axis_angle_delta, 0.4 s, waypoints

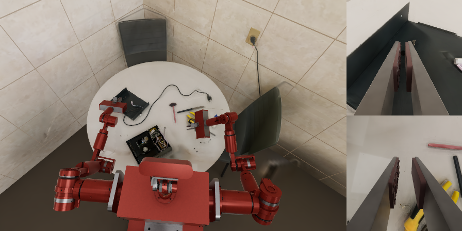R 471 -103 91, 20 53 -82, 94 13 32, 14. L 691 400 37, 85 -7 -52, -8 -100 1, 5. Camera -119 -17 1225, 51 2 -86, 7 -100 3

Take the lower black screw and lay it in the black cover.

right position: 0.0 0.0 0.0; rotation: -0.59 0.50 -0.63 0.1; gripper: 1.4
left position: -0.1 0.4 -0.1; rotation: -0.02 0.20 0.98 0.8; gripper: 0.0
